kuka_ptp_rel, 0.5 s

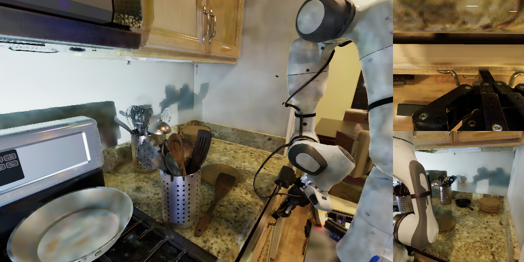R joints -17 24 -12 -163 141 144 6, 257 -117 -94, 47 8 -88, 9 -99 -5, 0. Camera 120 567 452, 59 -74 -31, -78 -63 2

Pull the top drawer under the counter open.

PTP_REL {A1 0.08, A2 -0.71, A3 0.02, A4 -0.70, A5 -0.38, A6 6.00, A7 0.34}
GRIP(0.3)
